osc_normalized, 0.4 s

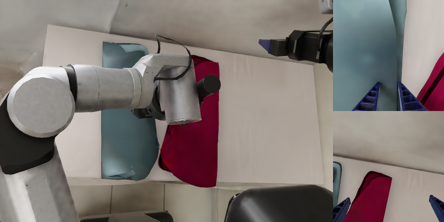R 447 -222 323, 57 9 -82, 12 -99 -3, 103. L 343 18 52, 11 -4 -99, 6 -100 5, 27. Camera 171 214 840, 21 -29 -93, -6 -96 28

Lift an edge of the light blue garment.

[0.000, 0.000, 0.000, 0.000, 0.000, 0.000, -1.00, 0.001, -0.002, 0.031, -0.002, 0.002, -0.002, 1.00]
